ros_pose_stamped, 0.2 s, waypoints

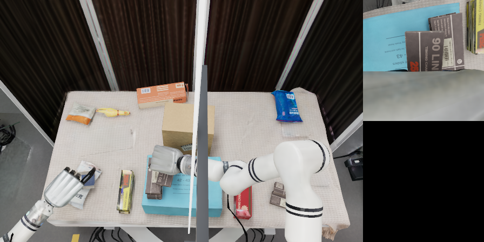R 339 83 219, -3 -2 -100, 18 98 -2, 46, tips -19 86 125, -34 125 144, -31 76 88, -43 78 70, -59 76 60. L 300 362 207, 56 -34 -76, 43 -66 61, 88, tips 2 72 139, 15 145 149, 19 75 87, 34 77 76, 49 78 63. Camera -33 17 1200, 49 2 -87, 3 -100 -1
right_pose: {position: {x: 0.3392, y: 0.0832, z: 0.2190}, orientation: {x: -0.093, y: -0.996, z: 0.010, w: 0.012}}
right_gripper: {position: 0.0463}
right_thumb: {thumb_x: -0.0190, thumb_y: 0.0864, thumb_z: 0.1251}
right_index: {index_x: -0.0340, index_y: 0.1245, index_z: 0.1440}
right_middle: {middle_x: -0.0308, middle_y: 0.0759, middle_z: 0.0885}
right_ring: {ring_x: -0.0429, ring_y: 0.0780, ring_z: 0.0699}
right_little: {little_x: -0.0589, little_y: 0.0759, little_z: 0.0605}
left_pose: {position: {x: 0.2999, y: 0.3619, z: 0.2065}, orientation: {x: 0.884, y: 0.310, z: 0.223, w: 0.269}}
left_gripper: {position: 0.0880}
left_thumb: {thumb_x: 0.0022, thumb_y: 0.0717, thumb_z: 0.1392}
left_index: {index_x: 0.0148, index_y: 0.1452, index_z: 0.1492}
left_middle: {middle_x: 0.0193, middle_y: 0.0754, middle_z: 0.0869}
left_ring: {ring_x: 0.0339, ring_y: 0.0767, ring_z: 0.0755}
left_little: {little_x: 0.0490, little_y: 0.0785, little_z: 0.0629}

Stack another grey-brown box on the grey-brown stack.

right_pose: {position: {x: 0.3307, y: 0.1121, z: 0.2191}, orientation: {x: -0.044, y: -0.999, z: 0.001, w: 0.004}}
right_gripper: {position: 0.0283}
right_thumb: {thumb_x: -0.0190, thumb_y: 0.0863, thumb_z: 0.1252}
right_middle: {middle_x: -0.0307, middle_y: 0.0759, middle_z: 0.0884}
left_pose: {position: {x: 0.2999, y: 0.3618, z: 0.2064}, orientation: {x: 0.884, y: 0.310, z: 0.223, w: 0.269}}
left_gripper: {position: 0.0898}
left_thumb: {thumb_x: 0.0022, thumb_y: 0.0718, thumb_z: 0.1391}
left_index: {index_x: 0.0149, index_y: 0.1447, index_z: 0.1493}
left_middle: {middle_x: 0.0193, middle_y: 0.0754, middle_z: 0.0868}
